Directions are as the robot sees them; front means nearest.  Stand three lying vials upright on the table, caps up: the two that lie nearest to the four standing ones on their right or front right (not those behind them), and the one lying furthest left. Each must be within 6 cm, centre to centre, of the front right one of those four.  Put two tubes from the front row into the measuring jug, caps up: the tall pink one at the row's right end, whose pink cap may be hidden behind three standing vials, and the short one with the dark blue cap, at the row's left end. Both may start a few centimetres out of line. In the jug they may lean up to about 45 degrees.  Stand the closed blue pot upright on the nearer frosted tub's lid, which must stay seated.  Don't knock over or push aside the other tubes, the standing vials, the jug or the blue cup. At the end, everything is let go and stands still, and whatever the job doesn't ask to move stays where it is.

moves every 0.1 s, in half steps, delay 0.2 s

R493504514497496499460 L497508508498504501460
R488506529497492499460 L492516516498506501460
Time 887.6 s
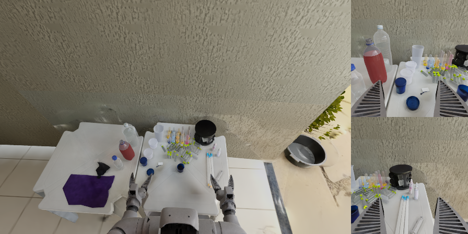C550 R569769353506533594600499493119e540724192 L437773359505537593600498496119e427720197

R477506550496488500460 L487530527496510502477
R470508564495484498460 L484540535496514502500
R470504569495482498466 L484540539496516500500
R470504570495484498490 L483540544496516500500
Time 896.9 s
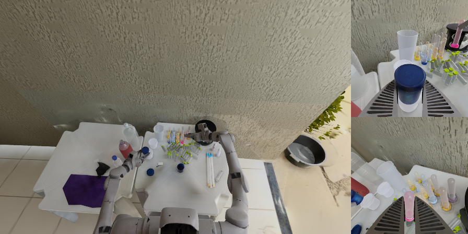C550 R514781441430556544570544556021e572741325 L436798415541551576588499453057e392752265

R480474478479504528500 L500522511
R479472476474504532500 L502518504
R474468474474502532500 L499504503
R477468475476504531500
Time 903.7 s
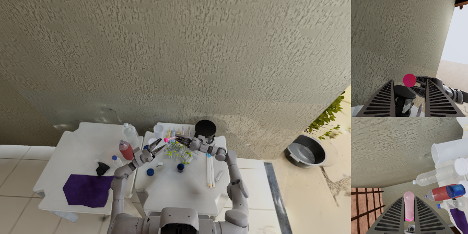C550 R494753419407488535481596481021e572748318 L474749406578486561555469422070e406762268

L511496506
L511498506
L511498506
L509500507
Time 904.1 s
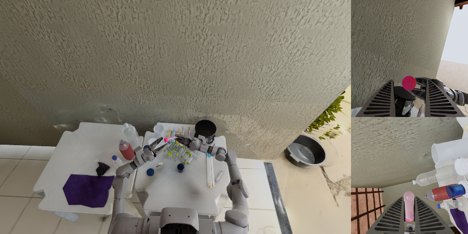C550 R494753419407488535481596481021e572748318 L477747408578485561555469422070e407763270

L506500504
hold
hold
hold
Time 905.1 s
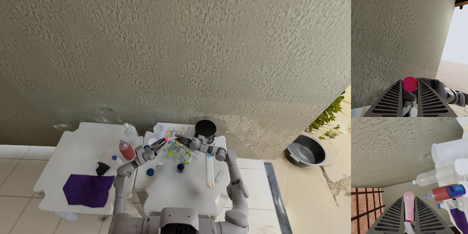C550 R494753419407488535480596481021e572748318 L478748409578485561554469422031e407763271

L499500498500500500495
L499500498500500500505
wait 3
R500500500500500500514
R500500500499500498512
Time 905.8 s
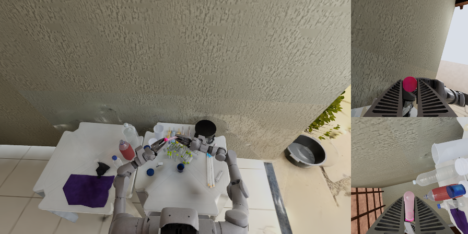C550 R494753419407488535480596481021e572748318 L478748408578485561554468422031e407763271

R500500500499500498507
hold
R502502504
hold
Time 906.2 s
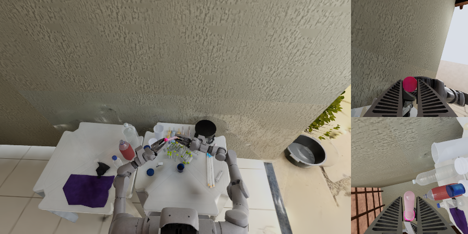C550 R494753419407489535481596481031e572749318 L478748408578485561554468422031e407763271

R514502497
R529504491
R543510484503502497500
R552514479505504491500
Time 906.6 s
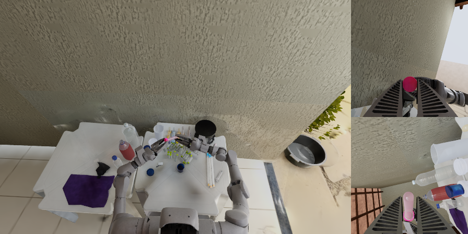C550 R496754419407489536481596481031e574749316 L478748408578485561554468422031e407763271

R529526486510506481500e561510453 L491500495
R507534501512510471500e557510449 L482502488
R496534512514512466500 L475504491496498506500
R490534513515512468500 L469504498492496512500
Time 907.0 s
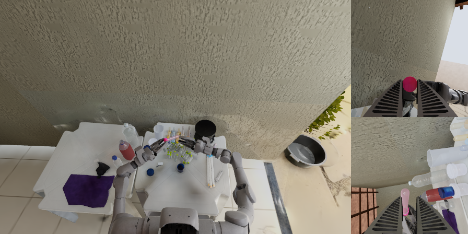C550 R502757416408496538490599487031e581751310 L477747408578485561555469422031e407762270

R485538511517512467500 L472504527485492521500
R485536511517514467500 L477506550479488528500
R483534511515514468500 L479498560481488532500
R483534511514512466500 L480496562481488532500
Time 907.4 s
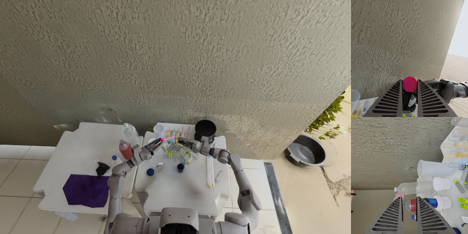C550 R499764419412513547513599498031e586754302 L470749411576499565562468428031e402759271

R486530512515512468500 L479494565481488532500
R484528513515512468500 L481492564481490532500
R480532510515512468500 L479490565481488532500
R477530507515512468500 L476490568481488532500
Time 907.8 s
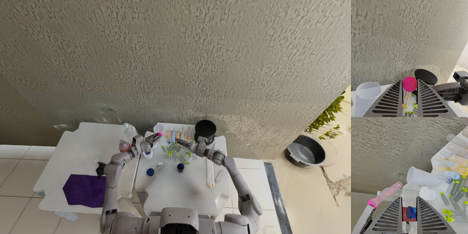C550 R497771422422527556537593506031e586757296 L466750423567526570575473439031e396753286

R478530509515512468500 L476488568481488532500e479412619
R478528509516512470500 L469484571481486532500e455368607
R479526511516512470500 L456484572481484534500
R478526509516512470500 L446482578482482535500
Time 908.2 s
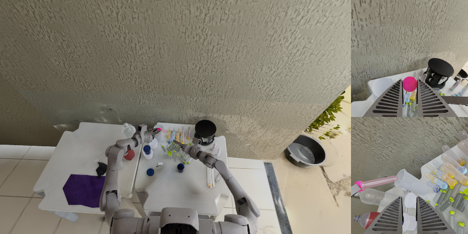C550 R493779424436538567560579512031e583760293 L464752435554550568583481448031e394739309

R479524511516512470500 L443472584484482535500
R477524512516512470500 L450464583485484532500
R477520514516512470500 L465456557495490519500
R477520514516512470500 L481452532504494505500
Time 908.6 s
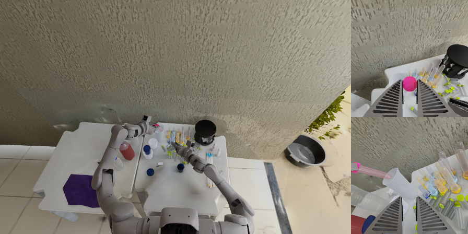C550 R490786426452544576578561514031e577763292 L458756447533572561591495458031e391712327

R480522515516512470500 L496486506e489470494
R481524516516512470500 Le486468493
R481524516515512468500e432510502 L487486512
R480524515513512469500e424508499 L495488509
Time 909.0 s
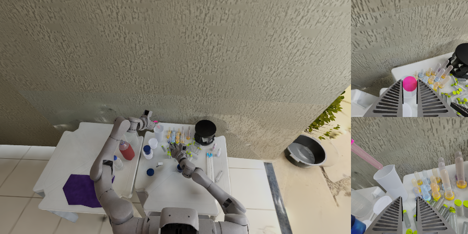C550 R486792428469544585591540513031e568765292 L456751451527574561592499461031e393700333

R473534507511510469500
R474538506513510469500 L499506498e487464490
R482524520514510475500 L499504498e485458489
R485518526510508483500e429492501 L489478511
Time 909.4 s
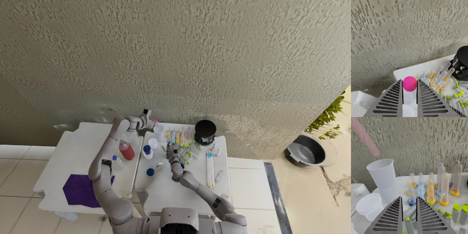C550 R483800431488538592599512507031e553766292 L456753451527575561592499461031e392697332

R490514523507508486500e432492498
R488518507501504493500 L502510495
R493510509 L500508496e491468493
R497506514 L502504499e491466493
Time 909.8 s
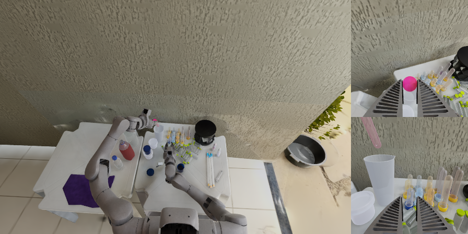C550 R480803435497534594600502503031e542765293 L454749453526574562592500462031e391693332

R498502516e472494496 L492484507
R499500513502502499500e469496493
R494514502 L502508495
R498512505 L501508497
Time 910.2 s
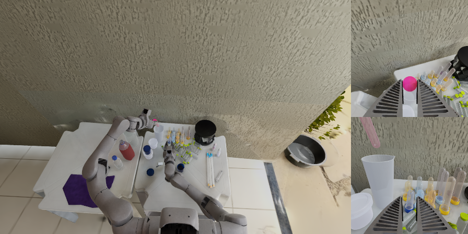C550 R480803438497533594600501503031e539764293 L454749453526573563592500462031e390690331

R503502512 Le496474495
R503498512 Le495474493
R501496508e484496498 L496484506
R502496506e487498495
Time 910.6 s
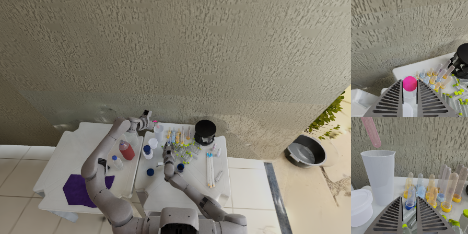C550 R480806439497534594600501503031e536763293 L454750453526574562592500462031e390688331

R498506496 L500508496
R501506497 L500508496
R502504499
hold
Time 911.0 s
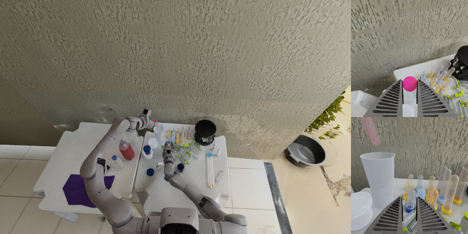C550 R480805440497533594600501503031e535763293 L454750452526574562592499462031e390687331

hold
hold
hold
hold
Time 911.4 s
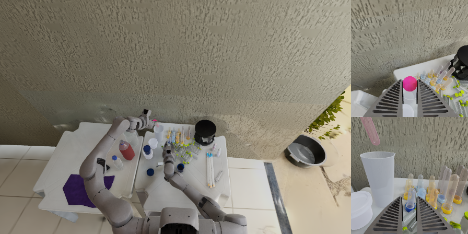C550 R480805440497534594600501503031e535763293 L454750452526574562592499462031e390686331

L504514505498500501500
L506524509494500502500
L505546517489500505500
L507562523484500509500
L509550518486500508500
L513546516489500505500e549480534
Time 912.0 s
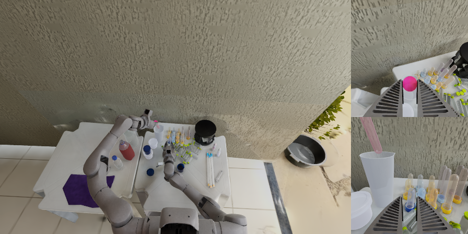C550 R480805440497534594600501502031e535763293 L455759455524579557592499462031e396686336

L508558519487500505500e556480536
L504536524493500505500
L511542517495500504500
L505558513493500505500
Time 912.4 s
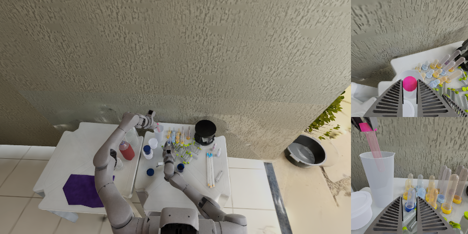C550 R480805440497534594600501502031e535763293 L457769458522584550592499462031e405684343

L504548509494500502500
L506538509
L501536508497500503500
L499540503e531498513
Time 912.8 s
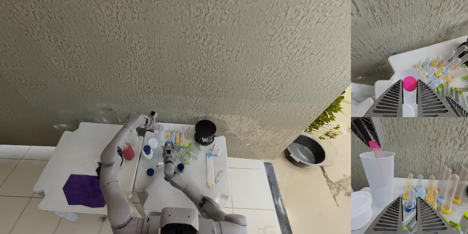C550 R480805440497534594600501502031e535763293 L458778460521586547592499461031e412684347

L502528506
L502514510500498500500
L500514506
L500516504
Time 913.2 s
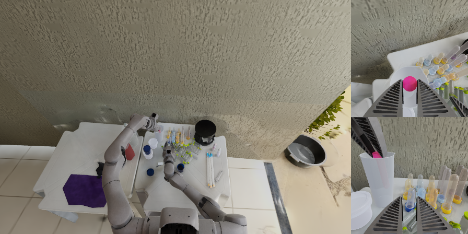C550 R480805440497534594600501502031e535763293 L459784461520587546592499461031e416685348

L497516503
L496516502498500501500
L496516502
L499512503
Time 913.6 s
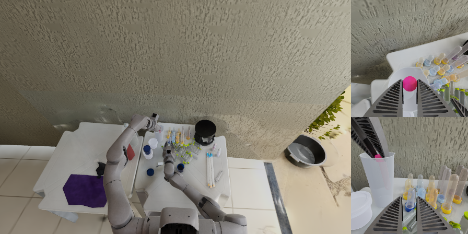C550 R480805440497534594600501502031e535763293 L459787462520587545592499462031e419686349

L496510502
L496510500
L496508500e512496504
L496506500e512496504
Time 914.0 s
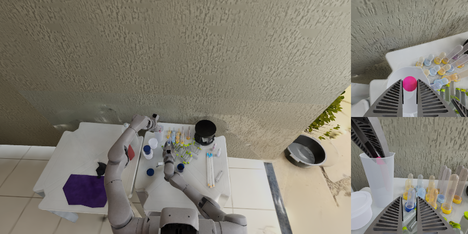C550 R480805440497534594600501502031e535763293 L460788462520587545592499462031e420686350

L497492508
L495496504
hold
hold
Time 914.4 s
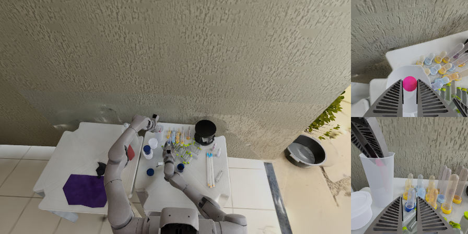C550 R480805440497534594600501502031e535763293 L459789462519587545592499462031e421685350

hold
L498500501499500503514e510496503
L498500501499500503505e510496503
hold
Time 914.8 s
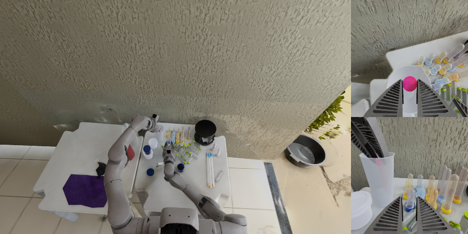C550 R480805440497534594600501502031e535763293 L459789462519587545592499462033e421685350

hold
hold
hold
hold
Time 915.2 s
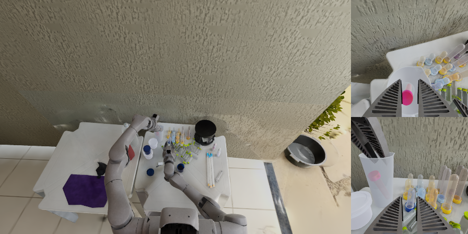C550 R480805440497534594600501502031e535763293 L459789462519588545592500462036e422685350

hold
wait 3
R503506512 L498484496500500500491
R505512524 L497470493500500500491
R505510543 L501444491500500496500
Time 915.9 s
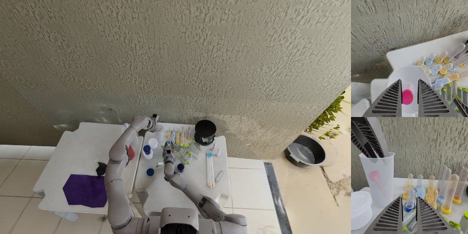C550 R480806440498534594600501502031e534762293 L459789462518588544592500462033e421684350

R503512555 L498430490
R501510551 L494430491500500496500
R498506544 L499436487502498484500
R496504538 L505438485502494473500
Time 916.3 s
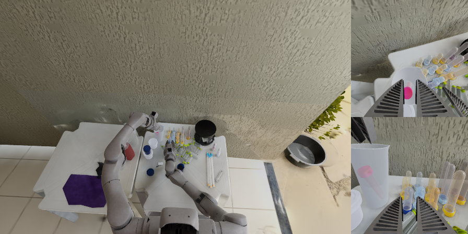C550 R482811447498535594600500502031e531759298 L458779460519588544592499462026e416681348

R495496524 L501462471502492467500
R495490513 L506484461502492462500
R496490506 L503502454501492461500
R498492505 L504506451501490461500
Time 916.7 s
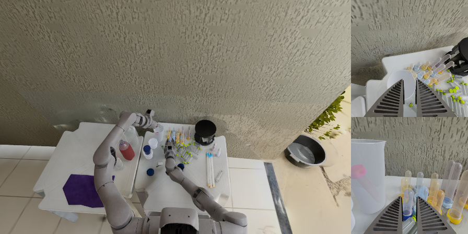C550 R482813453498534594600500502031e526754304 L461767454538580546591478464026e402682340

R499492503 L506508452501490465500
R499494503 L502510458499492472500
R499496503 L502506467501494476500
L501500482500496485500
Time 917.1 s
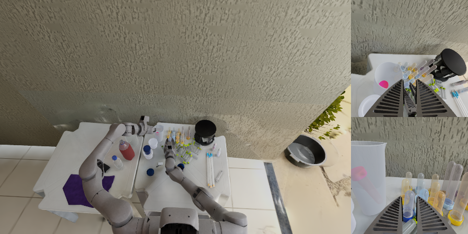C550 R481813453498534594600501502031e526753304 L463768446552570549585458468026e389688330

Re511502506 L500500485499496487500
Re512502508 L507494486501498487500
R509494505 L503498486501498487500
L504496490502496488500
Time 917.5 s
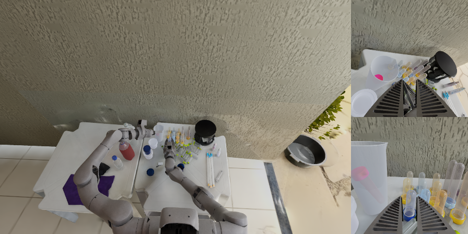C550 R481813453497534594600502502031e526753304 L464768441559564550581449470026e384691324

R499504498 L503496492501496491500
R498504496 L503496492501498491500
L503494492501498491500
L503496492501498491500
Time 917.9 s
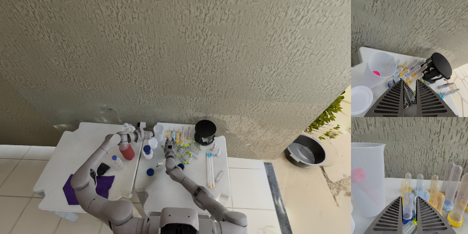C550 R482812453498534594600501502031e527754305 L465769438562560551578444471026e382692321

L504494494501498493500
L502494499
L501494502
L502494504
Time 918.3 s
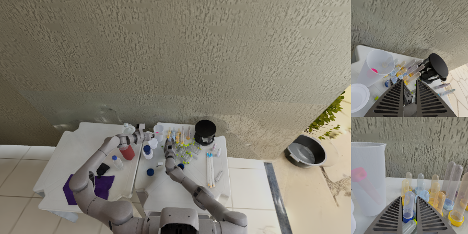C550 R481812453497534594600501502031e527754305 L465769437564557551575441472026e380693319

L502494504
L502492504
L503494501
hold
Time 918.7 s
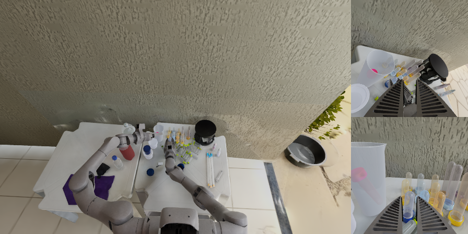C550 R481812453497534594600501502031e527754305 L465768437564557552575440472026e380693319

hold
hold
hold
R501500502499500498483 L498500501500500500522
R501500502499500498483 L498500501500500500522
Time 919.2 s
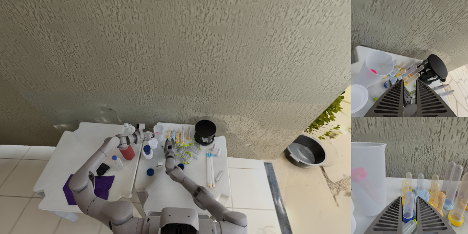C550 R481812453497534594600501502031e527754305 L465768437565556552575440472026e380693319

R500502500499500498491 L500500500500500500512
R501506497499500498494
R498490494500500500494
R497474493500500500494
